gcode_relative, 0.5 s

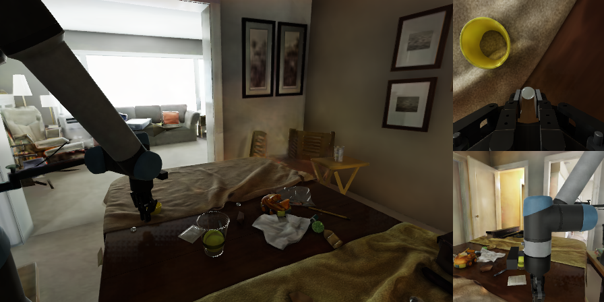R 362 268 46, -1 0 -100, 21 -98 0, 17. Camera 126 -455 478, 63 73 -26, 76 -65 -1

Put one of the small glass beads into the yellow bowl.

G91 G1 X37.8 Y39.9 Z36.0 A0.0 B0.0 C0.0 S0.0
